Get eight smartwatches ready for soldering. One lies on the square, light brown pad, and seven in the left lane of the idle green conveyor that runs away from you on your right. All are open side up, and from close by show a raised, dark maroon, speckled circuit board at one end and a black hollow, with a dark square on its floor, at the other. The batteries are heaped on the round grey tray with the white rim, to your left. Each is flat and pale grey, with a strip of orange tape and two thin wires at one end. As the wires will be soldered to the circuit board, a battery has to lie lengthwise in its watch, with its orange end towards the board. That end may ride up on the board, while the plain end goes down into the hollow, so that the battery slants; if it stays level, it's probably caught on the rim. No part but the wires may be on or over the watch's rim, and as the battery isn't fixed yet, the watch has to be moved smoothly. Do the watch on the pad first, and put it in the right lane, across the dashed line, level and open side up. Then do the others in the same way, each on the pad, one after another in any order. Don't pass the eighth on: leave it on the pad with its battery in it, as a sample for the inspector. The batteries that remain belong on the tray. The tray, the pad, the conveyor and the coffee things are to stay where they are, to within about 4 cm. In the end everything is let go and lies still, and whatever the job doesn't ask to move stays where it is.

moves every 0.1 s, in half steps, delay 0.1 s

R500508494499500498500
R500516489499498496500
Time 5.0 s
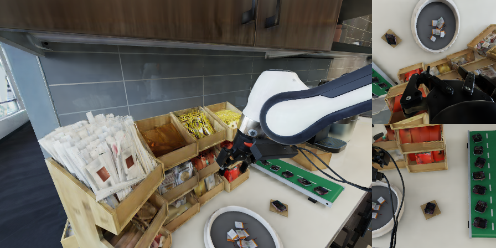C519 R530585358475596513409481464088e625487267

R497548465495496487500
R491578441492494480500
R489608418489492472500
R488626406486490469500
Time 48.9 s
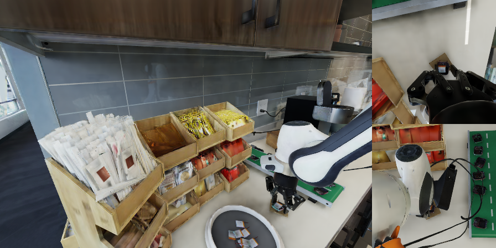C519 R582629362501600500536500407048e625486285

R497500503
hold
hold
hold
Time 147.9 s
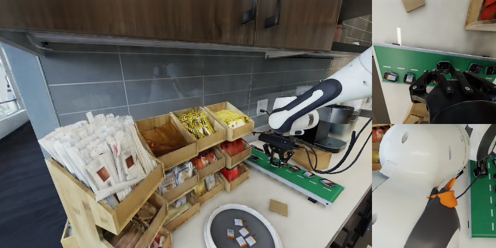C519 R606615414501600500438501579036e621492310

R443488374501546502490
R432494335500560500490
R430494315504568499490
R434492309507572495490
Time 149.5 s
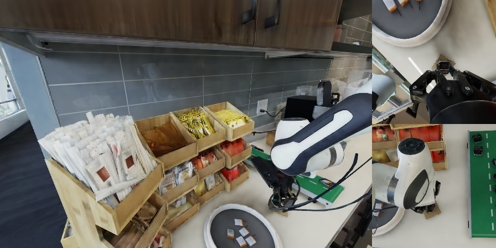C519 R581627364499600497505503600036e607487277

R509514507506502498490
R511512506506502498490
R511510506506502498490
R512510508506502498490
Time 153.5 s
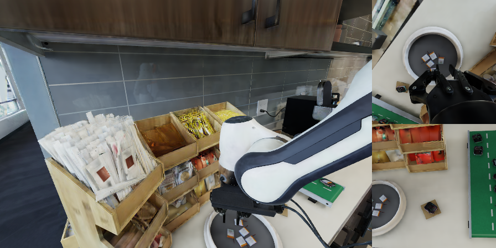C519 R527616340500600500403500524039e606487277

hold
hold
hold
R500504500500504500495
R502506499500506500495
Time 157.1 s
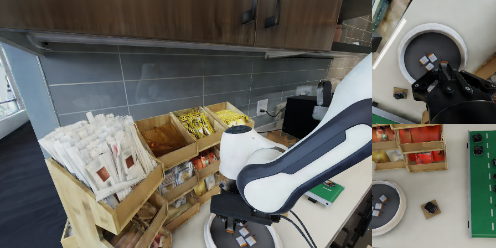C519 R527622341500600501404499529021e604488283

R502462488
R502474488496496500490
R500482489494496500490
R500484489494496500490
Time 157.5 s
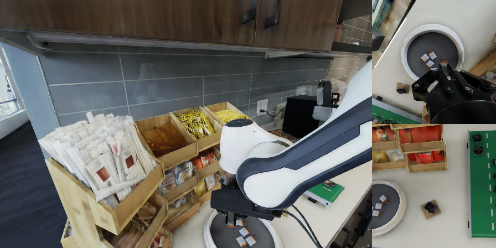C519 R527618341500600503404499528021e605487278

R499484487494498500490
R498484490
R498486494
R499490496
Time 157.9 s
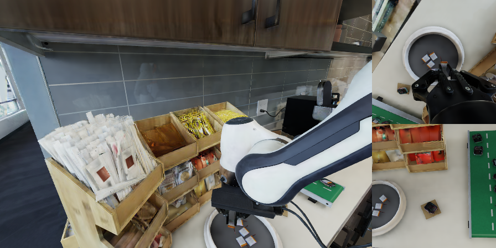C519 R527617340500600500404500528021e606487277

hold
hold
hold
R501504502
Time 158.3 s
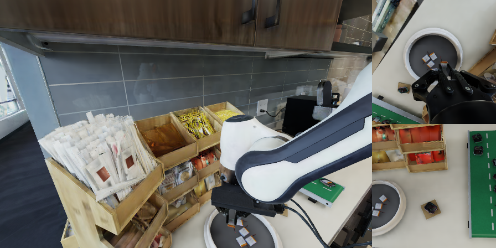C519 R527615339500600500404500527021e606487276

R501504502
R500504500
R500504500
R500504500
R500504500
R500504500
R506504504500492500490
R514504507500486500490
R546504525500456500490
R578504538500430500490
R605502548500408500490
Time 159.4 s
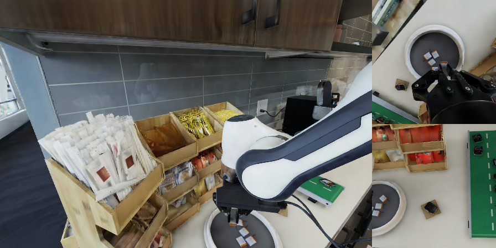C519 R530616341500600499401500514021e607487276

R590498537503424501490
R602494539504410500490
R611490542505394502490
R633490552505374502490
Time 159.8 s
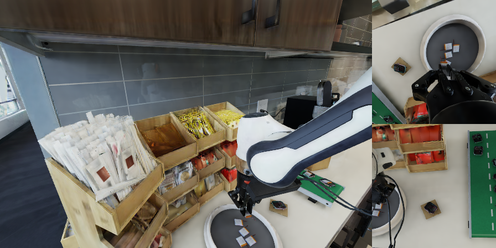C519 R544617349501600497404500471021e610487276

R649492561505364502490
R659492568505354502490
R658498566507354501490
R655504565507354501490
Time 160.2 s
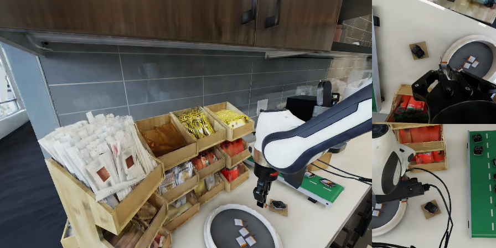C519 R562616357499600497436497423021e615486274

R623520550506380500490
R595536538508406499490
R554546522508440499490
R519554510508468499490
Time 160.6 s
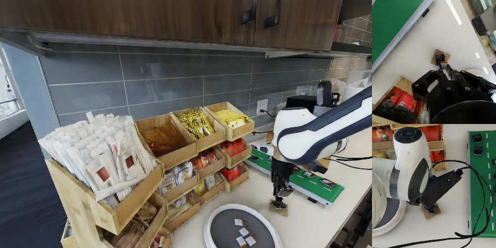C519 R581619364499600497484497401021e619486276

R500546506506484500490
R495534509506490500490
R496522512506494500490
R499512513506496500490
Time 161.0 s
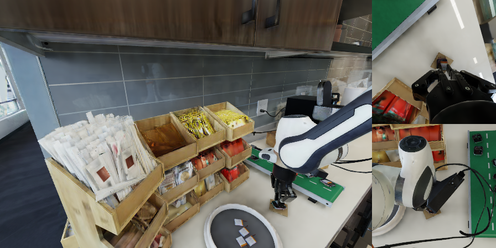C519 R582625364500600497493497400021e618486280

R499506513506496500490
R498504512508496499490
R498502512508496499490
R498502512508496499490
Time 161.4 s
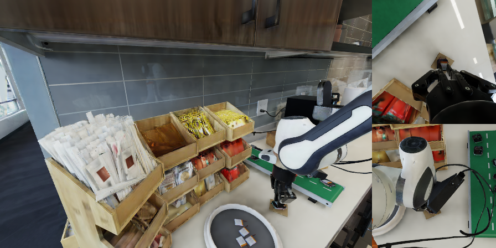C519 R582626364500600497493497400021e618486281

R501504508
R501504504
hold
hold
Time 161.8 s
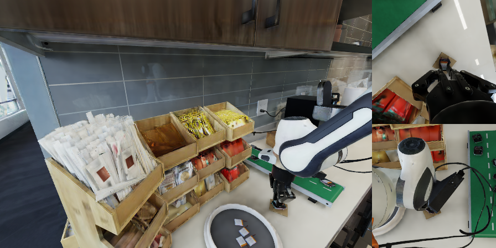C519 R582626366500600500495500400021e618486282

hold
hold
hold
R499500496
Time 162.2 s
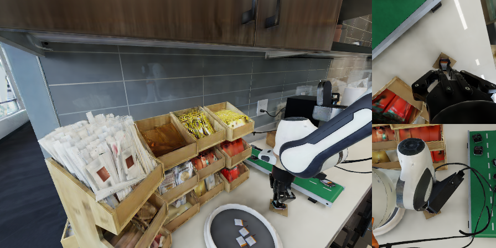C519 R582626366500600500495500400021e618486282

R498502494500498500490
R498502494
R499502496
hold
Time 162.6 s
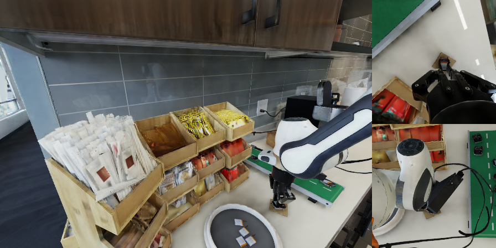C519 R581626365500600500495500400021e618486282

hold
R500500500500498500527
R502500499500498500527
R500500500500498500527
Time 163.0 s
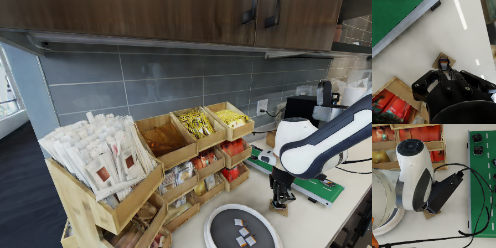C519 R581626365500600500495500400025e618486282

R500500500500498500518
R502506499500498500509
R506510498
R507516497
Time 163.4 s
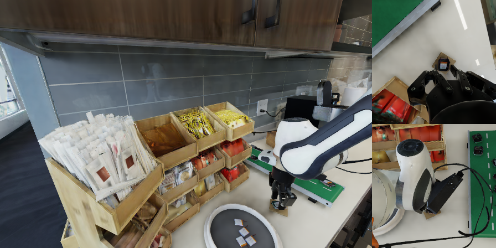C519 R581627365500600501495501400047e617486282

R508520499
R507516501
R505510502
R506506504
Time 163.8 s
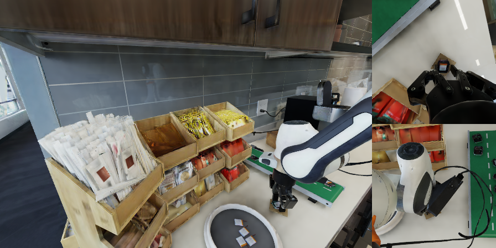C519 R582629364500600501495501400048e617486283

R504502505
R504500505
R503500503
R503500503
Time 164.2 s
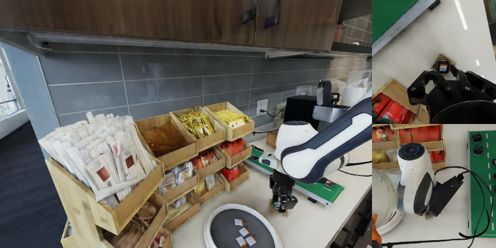C519 R582629364500600501496501400048e617486283

R503500503
hold
hold
hold
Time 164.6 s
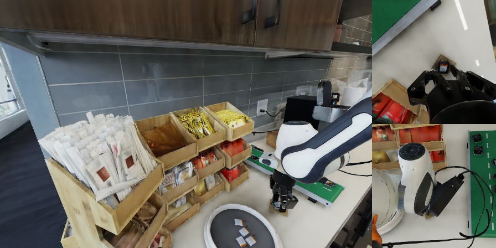C519 R582629364500600501496501400048e617486284

hold
R499500503498502501460
R498500501498500501460
R498500501498500501460
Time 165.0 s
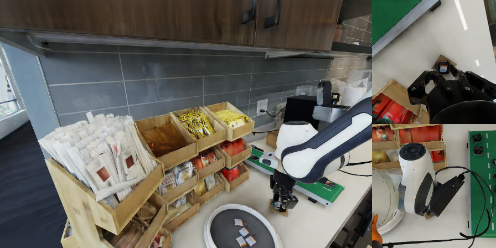C519 R583629364500600500496500400041e617486284

R496500501500500500464
R496494501500502500464
R498488501500502500464
R498464501
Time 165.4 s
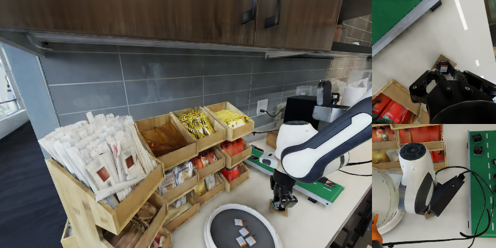C519 R583629365500600501497501400036e617486283

R499440498
R509416507497506499490
R521398515498508501490
R545410547500520500490
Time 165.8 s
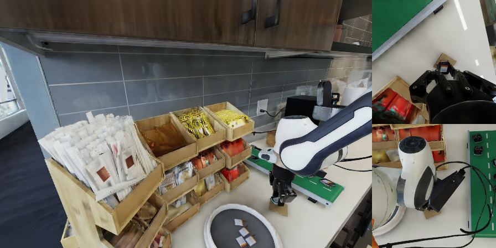C519 R583623367500600500496500400036e618486281

R564430574500528500490
R576460603497534499490
R581482623497540497490
R572498642494542496490
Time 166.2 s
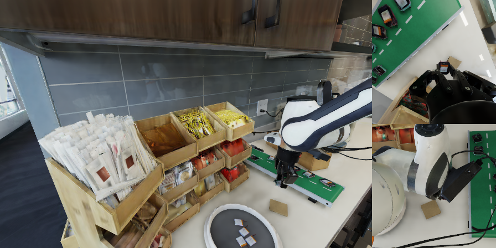C519 R592612379498600503483502402036e620486280

R563508652492544497490
R550512663492544497490
R540512671492546497490
R528510678492546497490
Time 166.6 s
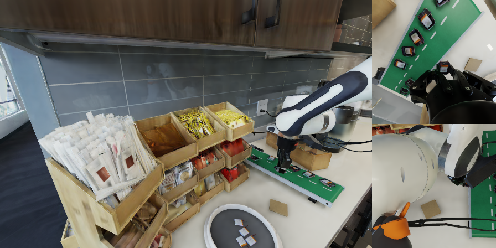C519 R603612401499600503462502407036e618488296

R520508684493546499490
R508508688493546499490
R500508689494546500490
R490508668494540500490
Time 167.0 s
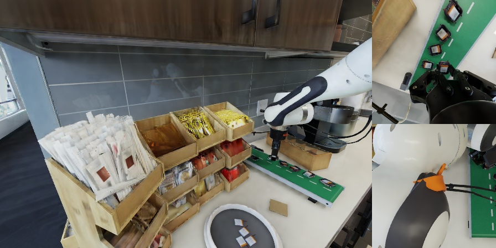C519 R609612427501600503443503418036e616496317

R484508644494532502490
R481514598494522502490
R481518559494516502490
R481528529494512502490
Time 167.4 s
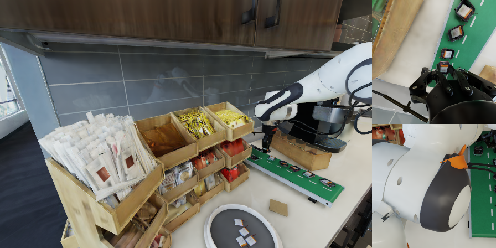C519 R609614447501600502433503426036e614506332

R481534512494508502490
R482530503494506502490
R483524500497506503490
R484514502499506503490
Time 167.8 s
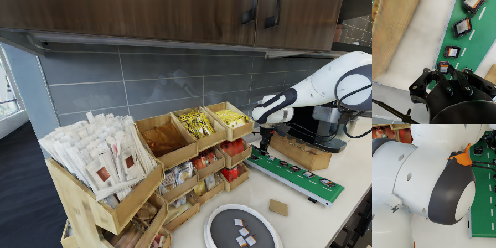C519 R609619449502600500431501427036e613510336

R482508503500506504490
R483502505501506504490
R483502505501506504490
R483500505
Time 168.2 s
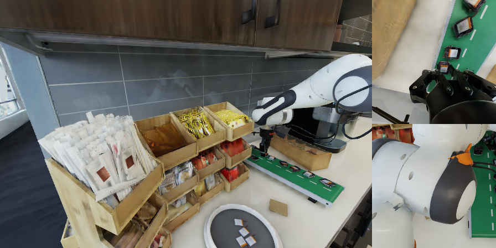C519 R609621448502600499431501427036e613511337

R483500505
R483500505
R483500505
R484500504
R486500503
R490500502
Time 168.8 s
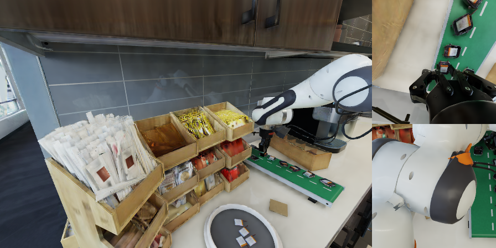C519 R608621449500600500430500429036e613511337

R494500500
hold
hold
hold
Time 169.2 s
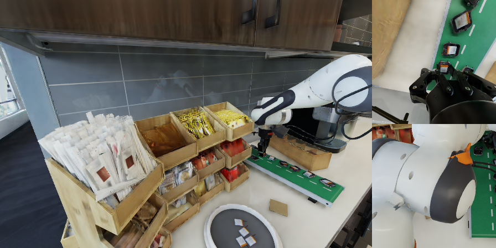C519 R607621449500600500429500429036e613511337

hold
R502500499500498500518
R502500499500498500518
R500492500500498500510
R500482500
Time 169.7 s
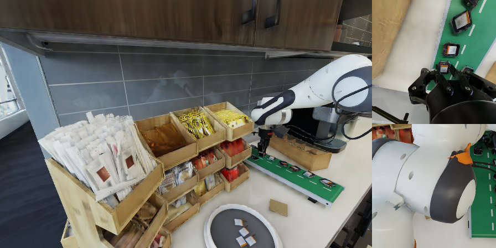C519 R607621449500600500429500429046e613511337

R502454499500500500495
R501426497
R503424490
R504430483
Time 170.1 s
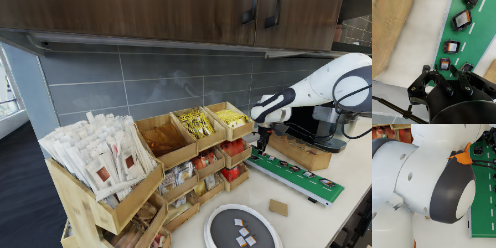C519 R606617451500600502429501429045e613511337

R505452481
R507474480495500498500
R507488480495500498500
R509492479495500498500
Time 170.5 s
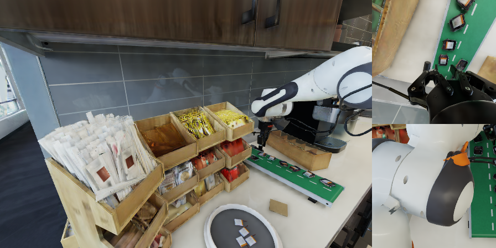C519 R606610452499600503429501429045e613509335

R509492479495500498500
R509492479495500498500
R508492482
R507490486
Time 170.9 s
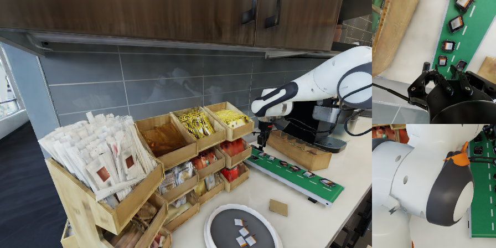C519 R606610451499600501430500429045e613509335

R507492491
R508496493
R507500495
R505504496
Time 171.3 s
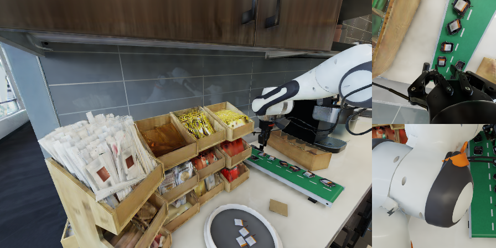C519 R606609450500600500430500429045e613508334

R501504497
hold
hold
hold
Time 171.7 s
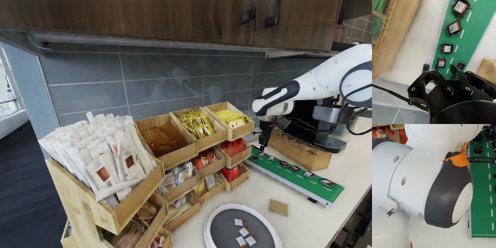C519 R607609449500600500429500429045e613508334

R499500503
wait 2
R499500503
R497500503
R497500503
R496504501e503502501
R495512498501508502500e511498500
R490522491503516503500e522494496
R483528485507522506500e532488489
R473528476509528507500e542480481
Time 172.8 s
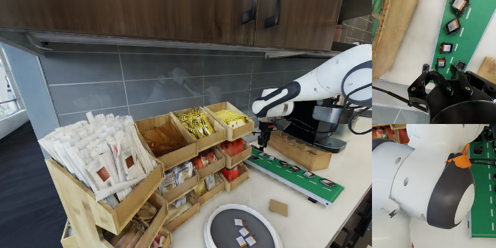C519 R606611449500600501426501432045e615508334

R464522469513530510500e547474473
R454512465513532512500e547470466
R448502461516532513500e545468461
R446492461516530513500e539468457
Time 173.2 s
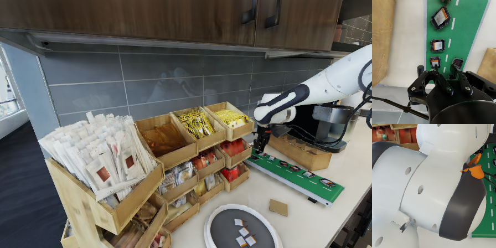C519 R599615446496600508417501444045e621505331

R450486462515526511500e532470457
R461486466512520508500e524474463
R479488474509514505500e517480472
R496492484506510504500e510488481
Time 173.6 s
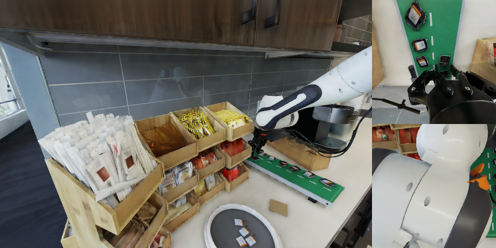C519 R590614441492598517411500454045e625501326

R507494495503506501500
R511494500
R510494504
R510494504
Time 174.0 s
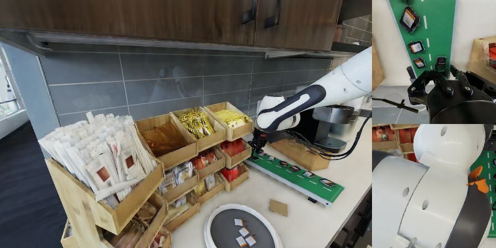C519 R588614439491598518410500456045e626500325

R510494504
R509496505
R505496502
hold
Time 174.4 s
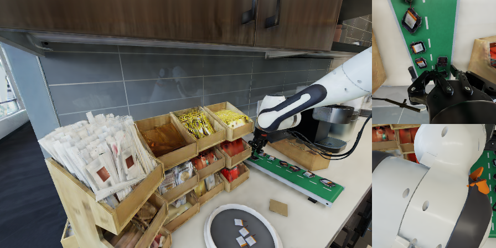C519 R590613440492598519410500457045e626500324

hold
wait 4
R502504499500500500510
R502508499500498500510
R502522499500498500508
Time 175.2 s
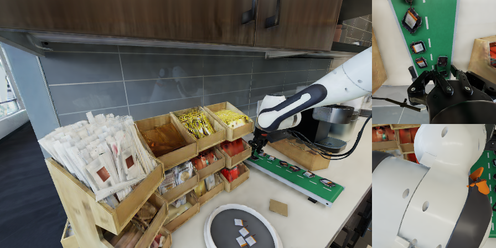C519 R590613440492598519410500457051e626500324

R502536499
R502538499
R501536504
R500528506
